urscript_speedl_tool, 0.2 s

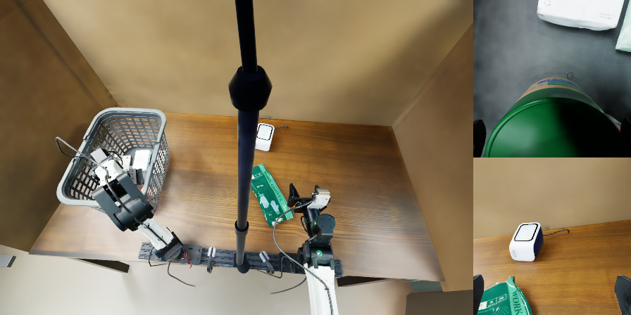R 273 788 373, -5 5 100, 98 19 4, 102. L -450 891 447, -8 95 31, 98 2 18, 93. Camera 979, 1 84 54, 100 -1 0

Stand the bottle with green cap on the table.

speedl(in_tool([0.000, 0.000, 0.000, 0.00, 0.00, 0.00]), a=5) # right
rq_move(0) # right
speedl(in_tool([-0.002, -0.001, 0.003, 0.00, 0.00, 0.00]), a=5) # left
rq_move(44) # left
